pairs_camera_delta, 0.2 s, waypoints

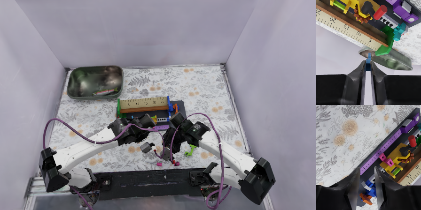R 41 170 862, -58 44 69, -75 -62 -23, 27. L -111 83 827, 5 0 100, -80 59 4, 7. Camera 966, 1 -48 -88

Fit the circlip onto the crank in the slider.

R: position x=+44 y=+31 z=+22 rotation rx=+1.2 ry=+12.7 rz=-4.6 grip=+1 | L: position x=+13 y=-6 z=+2 rotation rx=-6.3 ry=+4.4 rz=-9.3 grip=-7
